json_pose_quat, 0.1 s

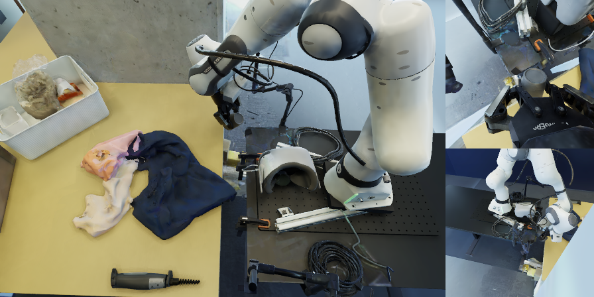R 396 -229 77, -41 20 -89, 43 90 0, 57. Camera 394 411 889, 4 -53 -85, -100 -8 0
{"arm": {"position": [0.396, -0.229, 0.077], "rotation": [0.230, -0.217, -0.947, -0.052], "gripper": 0.057}}

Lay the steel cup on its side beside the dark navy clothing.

{"arm": {"position": [0.441, -0.233, 0.077], "rotation": [0.068, -0.238, -0.969, -0.019], "gripper": 0.016}}
